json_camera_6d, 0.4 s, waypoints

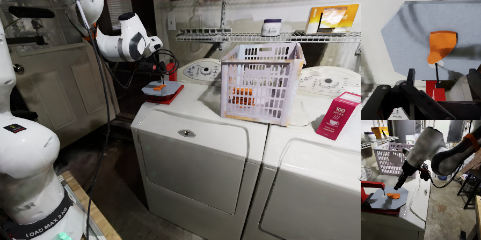R -127 -238 954, 22 44 87, -94 -14 31, 75. Camera 449, -4 -85 -52
{"arm": {"position": [-0.127, -0.238, 0.954], "rotation": [-0.259, 0.886, -0.383, -0.941, -0.142, 0.308], "gripper": 0.075}}

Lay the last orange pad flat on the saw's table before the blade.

{"arm": {"position": [-0.132, -0.254, 0.893], "rotation": [-0.258, 0.875, -0.409, -0.945, -0.141, 0.295], "gripper": 0.075}}
